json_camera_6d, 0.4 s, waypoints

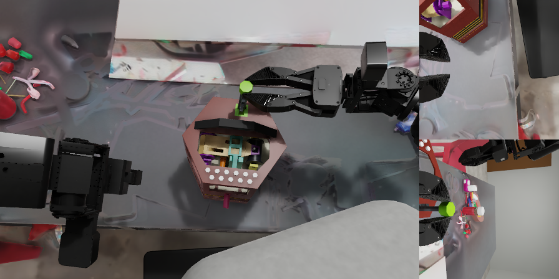R 75 -96 668, -98 -6 20, 12 -94 31, 24. L -165 72 703, 4 11 99, -99 -11 5, 18. Camera 914, 0 -31 -95
{"right": {"position": [0.075, -0.096, 0.668], "rotation": [-0.165, -0.325, -0.931, 0.124, -0.943, 0.308], "gripper": 0.024}, "left": {"position": [-0.165, 0.072, 0.703], "rotation": [-0.120, 0.987, -0.109, -0.992, -0.115, 0.049], "gripper": 0.018}}

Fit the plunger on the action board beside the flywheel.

{"right": {"position": [0.075, -0.093, 0.676], "rotation": [-0.172, -0.329, -0.929, 0.124, -0.942, 0.311], "gripper": 0.000}, "left": {"position": [-0.165, 0.072, 0.703], "rotation": [-0.119, 0.987, -0.109, -0.992, -0.114, 0.049], "gripper": 0.018}}
